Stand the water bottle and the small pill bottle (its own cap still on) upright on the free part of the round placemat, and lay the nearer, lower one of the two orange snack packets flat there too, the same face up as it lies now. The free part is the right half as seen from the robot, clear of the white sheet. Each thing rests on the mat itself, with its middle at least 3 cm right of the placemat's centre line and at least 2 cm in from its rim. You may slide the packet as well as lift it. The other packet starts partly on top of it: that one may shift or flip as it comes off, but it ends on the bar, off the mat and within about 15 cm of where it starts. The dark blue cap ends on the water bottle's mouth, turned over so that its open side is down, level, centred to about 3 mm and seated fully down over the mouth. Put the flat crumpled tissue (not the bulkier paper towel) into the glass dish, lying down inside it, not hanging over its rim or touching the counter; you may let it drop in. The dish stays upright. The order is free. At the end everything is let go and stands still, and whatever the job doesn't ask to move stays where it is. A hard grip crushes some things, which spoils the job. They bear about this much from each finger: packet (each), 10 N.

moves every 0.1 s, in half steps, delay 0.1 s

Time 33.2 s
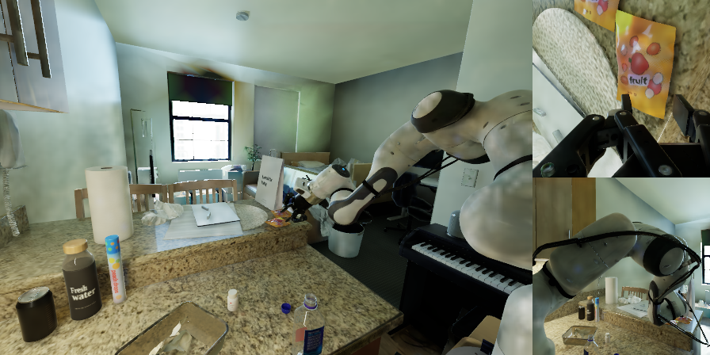C511 R523592480450571551547571448045e614493379

R500506513
R500506515
R500508515
R500506513
R500504513
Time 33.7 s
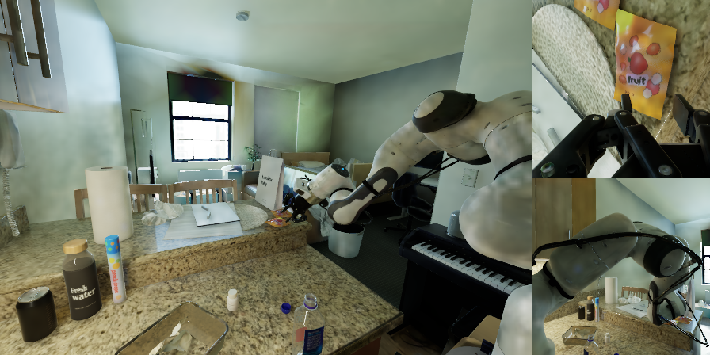C511 R523593480451571550550570449045e615494379

R497502512
R498500510
R496500506
hold
hold
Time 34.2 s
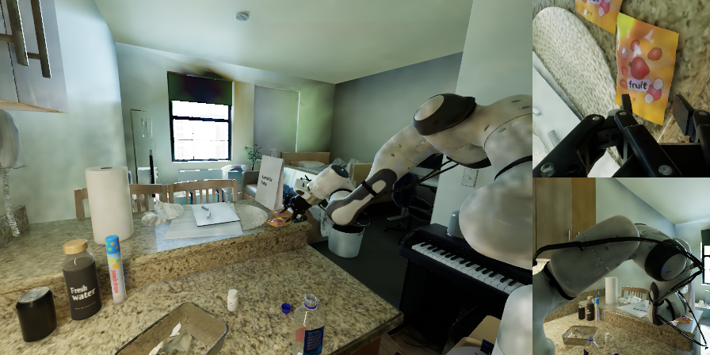C511 R523593482451571550549571449045e615496380

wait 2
R501500511
R504500522500504500500
R510500550500508500500
R516502574500512500500
R513504567501510502500
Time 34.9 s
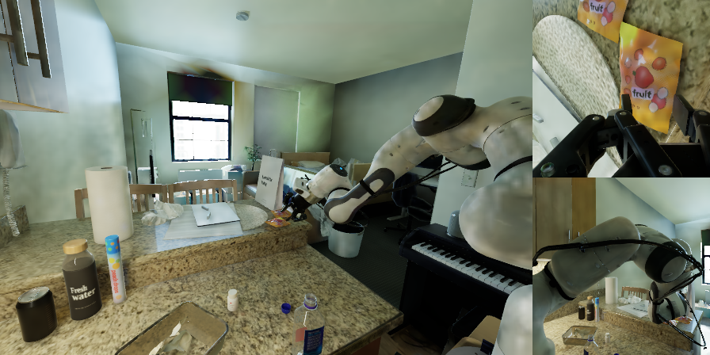C511 R524593488454572552548570447045e615498381

R514504573501510502500
R515506581501512502500
R512504574501510502500
R511508581503512503500
R511512587503512501500
